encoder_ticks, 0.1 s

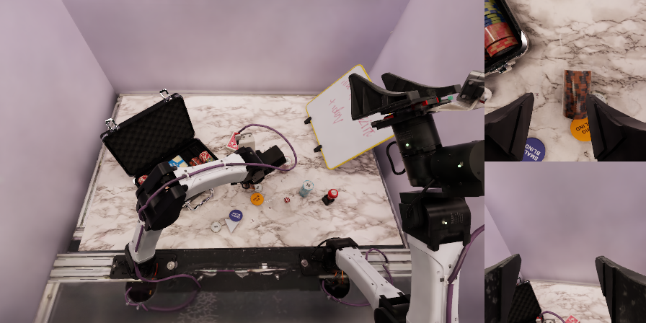R joints 6 47 86 -14 -9 19, 218 -240 580, 87 26 42, 38 -89 -24, 83. L joints -59 117 95 -55 -38 -66, 292 -20 84, 62 17 -77, 22 -98 -4, 57. Camera -135 12 889, 51 -3 -86, -2 -100 2
2120,2578,3029,1890,1946,2270,83,1377,3382,3129,1426,1618,1292,57

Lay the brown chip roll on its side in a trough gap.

2120,2578,3029,1890,1946,2270,83,1368,3404,3140,1457,1623,1293,58
